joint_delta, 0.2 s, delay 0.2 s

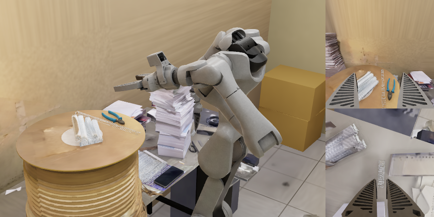R joints 0 -46 -152 -54 -155 -21 -35, 459 -453 45, -2 4 -100, -95 -31 0, 27. L joints 139 8 -138 -167 -140 63 2, 272 337 638, 95 1 -33, 2 -100 2, 119. Camera -740 1489 1255, 53 -73 -43, -81 -59 0

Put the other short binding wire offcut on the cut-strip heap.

R430531526578523482503499
